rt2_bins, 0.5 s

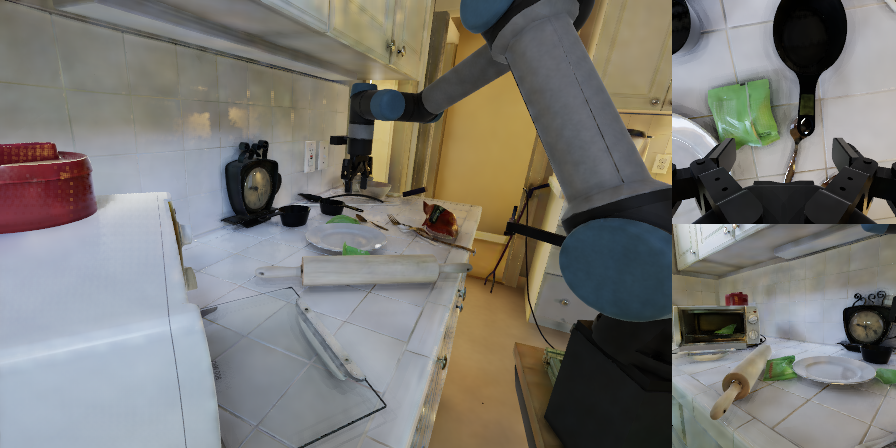R 597 418 107, 1 0 -100, 82 -57 0, 85. Camera -410 495 317, 95 -2 -31, 0 -100 6

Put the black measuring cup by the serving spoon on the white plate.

0 147 131 127 128 128 128 0
